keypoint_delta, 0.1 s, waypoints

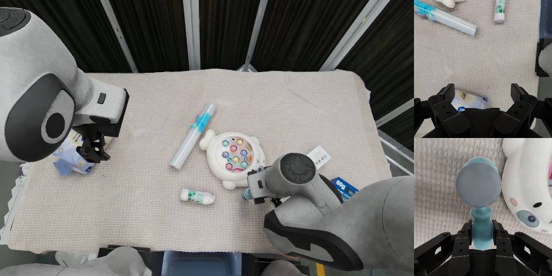R 226 772 131, 10 99 3, -18 -1 98, 27. L -228 509 207, 1 100 -2, -10 -2 -100, 85. Camera 827, 1 92 39, 100 -2 0

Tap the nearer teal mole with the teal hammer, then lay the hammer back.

R503516507498499524508500471
